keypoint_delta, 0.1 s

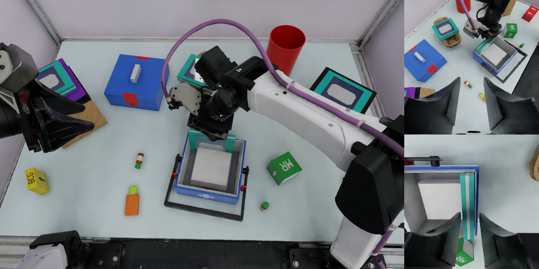R 19 585 305, -40 91 7, 20 1 98, 34. L -216 372 228, 77 38 52, 56 0 -83, 40. Camera 707, -1 89 45, 100 1 0

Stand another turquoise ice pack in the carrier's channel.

R502459497498499494500500503 L500500500503500496498500504
